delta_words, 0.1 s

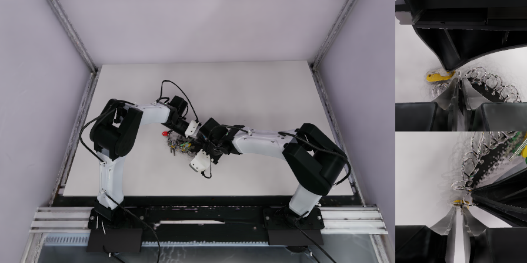R 36 812 390, -32 92 23, -73 -39 56, 3. L 6 810 401, 85 36 -39, -47 17 -87, 2. Camera 853, -3 87 49, 100 3 0

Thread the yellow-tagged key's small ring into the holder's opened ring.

R left 2 up 3 away 2 tipaway 0 close 3 L tipaway 0 close 2
